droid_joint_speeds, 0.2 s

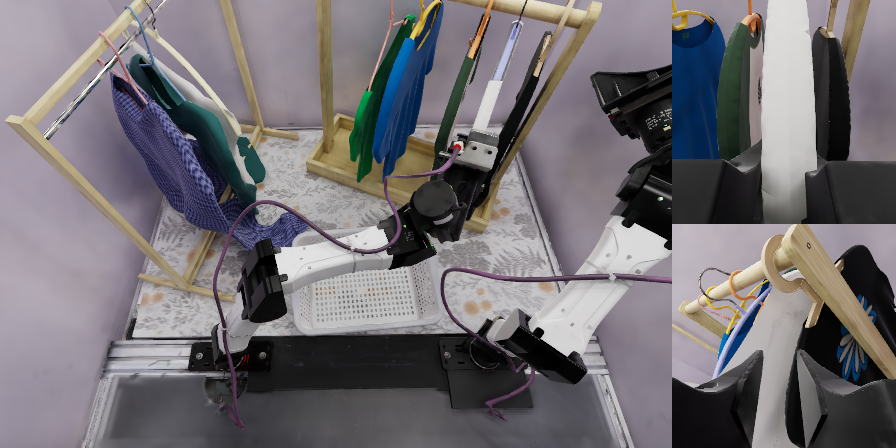R joints -40 70 110 -34 -40 45, 285 -377 564, 100 1 8, 6 -76 -65, 29. L joints -75 118 115 29 -49 17, 282 -206 441, 88 -37 29, -40 -92 4, 9. Camera -191 30 943, 52 2 -86, 0 -100 -2

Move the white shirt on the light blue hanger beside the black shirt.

[0.00, 0.00, 0.00, 0.00, 0.00, 0.00, 0.68, 0.01, 0.00, -0.03, 0.05, 0.02, 0.02, 1.00]
